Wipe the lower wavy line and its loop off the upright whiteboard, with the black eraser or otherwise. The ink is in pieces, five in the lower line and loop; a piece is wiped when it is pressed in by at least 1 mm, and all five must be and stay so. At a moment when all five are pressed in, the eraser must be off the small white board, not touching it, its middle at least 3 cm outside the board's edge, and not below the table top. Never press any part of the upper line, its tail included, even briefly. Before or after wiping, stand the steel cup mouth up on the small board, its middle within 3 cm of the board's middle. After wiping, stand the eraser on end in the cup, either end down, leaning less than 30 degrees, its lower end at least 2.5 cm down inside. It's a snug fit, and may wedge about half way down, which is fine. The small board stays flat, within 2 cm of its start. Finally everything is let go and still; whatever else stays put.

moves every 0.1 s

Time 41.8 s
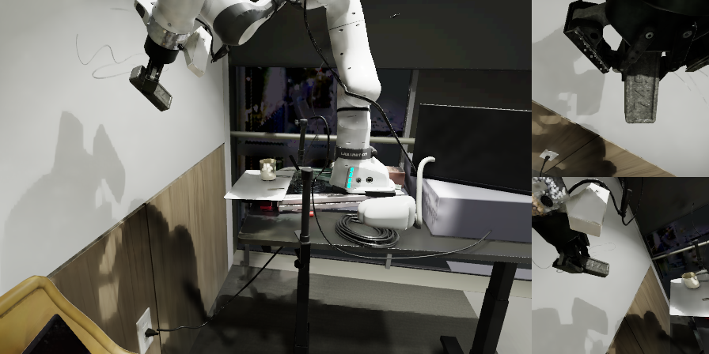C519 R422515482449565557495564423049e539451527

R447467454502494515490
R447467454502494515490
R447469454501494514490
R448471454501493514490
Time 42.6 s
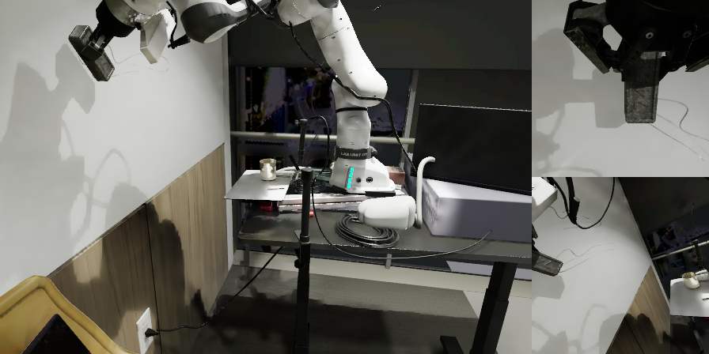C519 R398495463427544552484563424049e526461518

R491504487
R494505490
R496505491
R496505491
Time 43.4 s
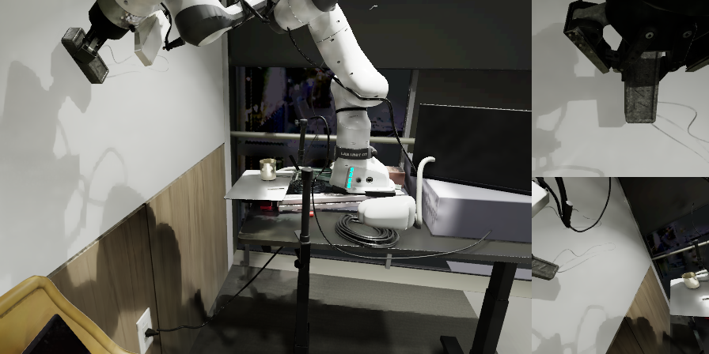C519 R396497460427545552485564425049e524464516

hold
hold
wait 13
R493500505
R484500510
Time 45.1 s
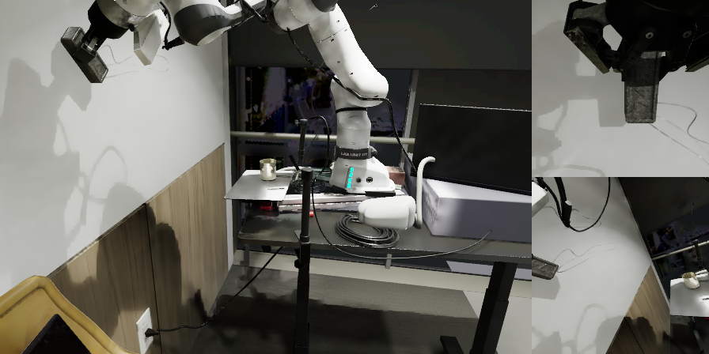C519 R396496460427545552485564425049e524464516

R480500515
R476500518
R482501525
R488503532500498499490
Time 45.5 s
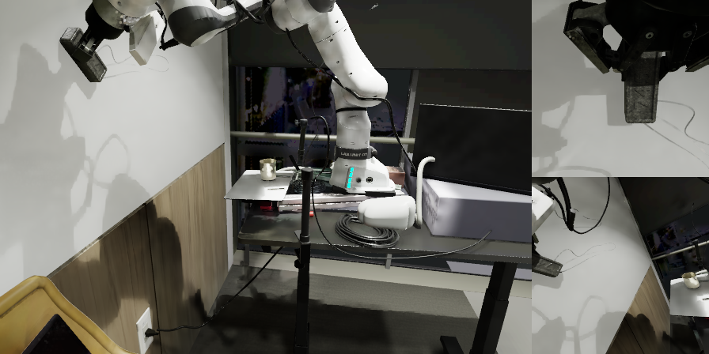C519 R392496467428544554484565425049e524464518

R496503540501498499490
R502504549502498499490
R502503552
R503503558502499500490
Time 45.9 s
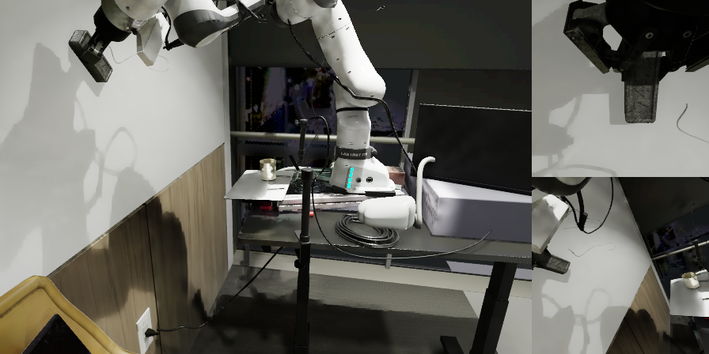C519 R393497475428544554486567427049e527459523

R503503561502500500490
R503503557
R503503559501500501490
R503504561501500501490
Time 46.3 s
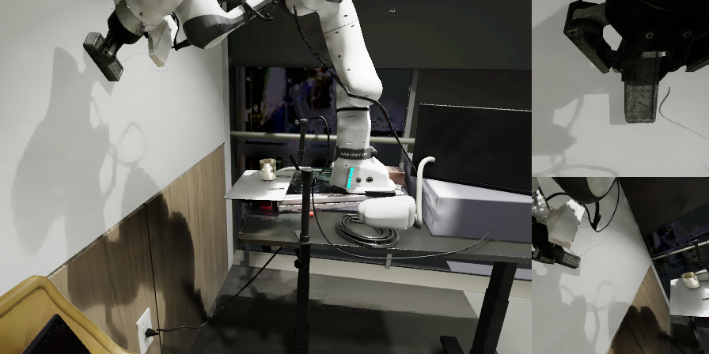C519 R395498487428543555487569429049e534454528

R503504557
R503503560501500500490
R504503562
R503502557501500500490
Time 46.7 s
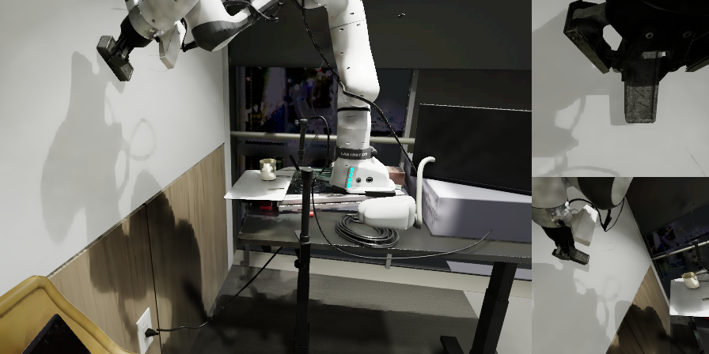C519 R398499500428541556487571431049e541449532

R503502560
R503503561501500500490
R503503556
R503502559501501500490
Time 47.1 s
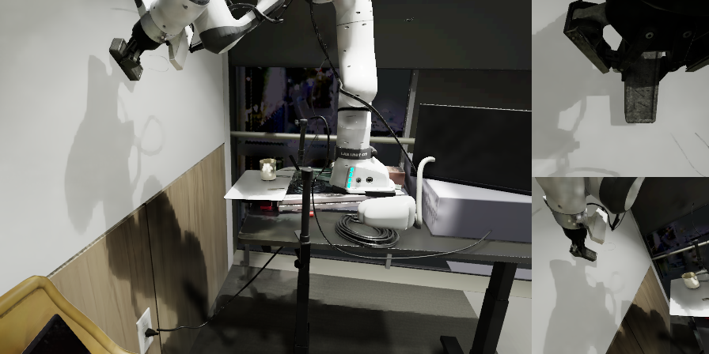C519 R400499512428540557487573433049e548446534

R503502560
R502502555501500500490
R503501556
R503501558502499500490
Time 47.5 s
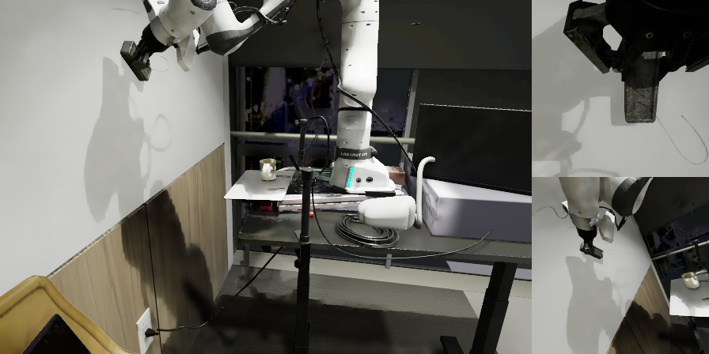C519 R403501525429540558487574434049e553444535

R502500554
R502500555503499500490
R502500557
R502499552
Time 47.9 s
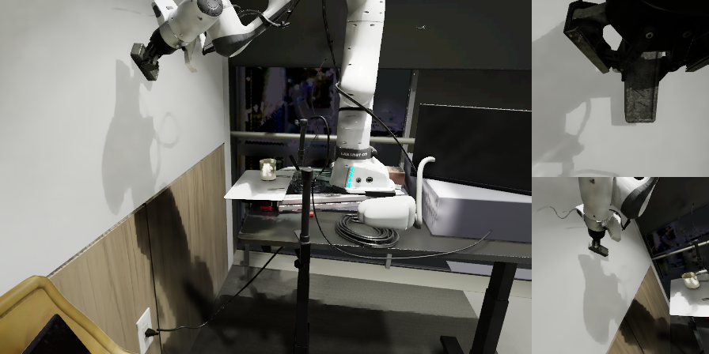C519 R405502538430539559487575436049e558443536

R502499554502499500490
R502499556503499500490
R501499551
R502499553502499500490
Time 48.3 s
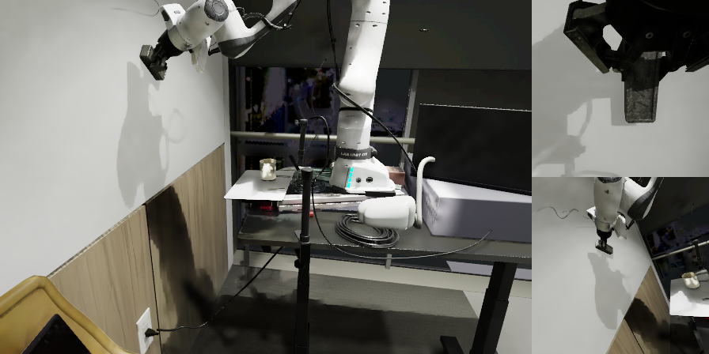C519 R407502551430537561488578438049e562442536

R502499555502499501490
R501499551
R502500553501499501490
R502500554501499501490
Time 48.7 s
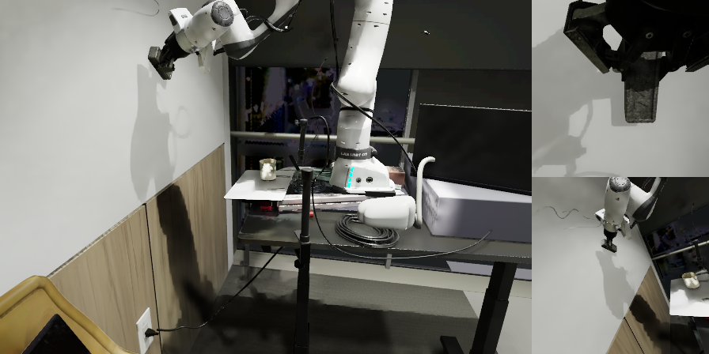C519 R410503564430536562489580441049e564442537

R501499549
R501499550501500501490
R501500551
R500500547500500501490
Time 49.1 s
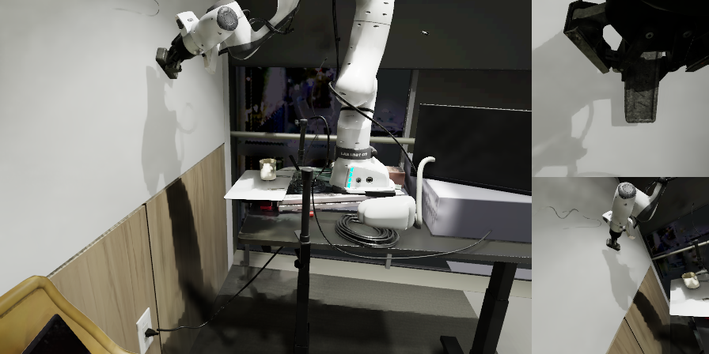C519 R412503576430534563489582443049e565442539

R506500542
R510499535499499501490
R513499528
R510499517
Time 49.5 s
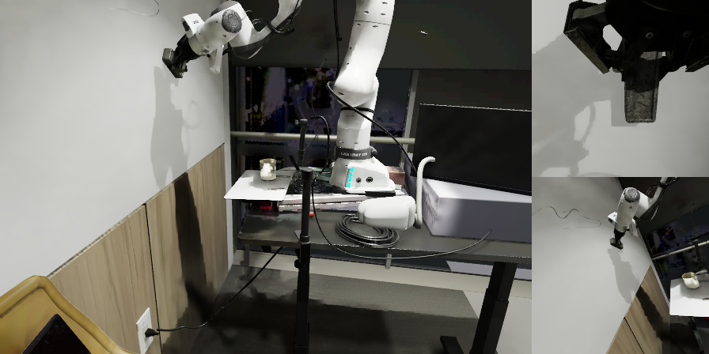C519 R414503587431534564489583445049e565442540

R513500506
R515500499
R517501498
R518501499
